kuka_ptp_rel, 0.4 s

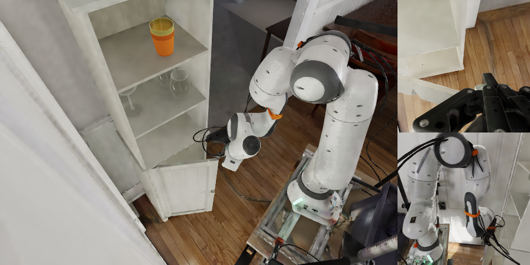R joints 7 15 -1 -151 -129 161 -19, 393 40 354, 42 -20 -88, -44 -90 -1, 0. Camera 99 598 1385, 37 -46 -81, -78 -63 0

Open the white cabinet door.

PTP_REL {A1 0.01, A2 0.47, A3 -0.62, A4 1.13, A5 0.72, A6 0.47, A7 -1.41}
GRIP(0.1)
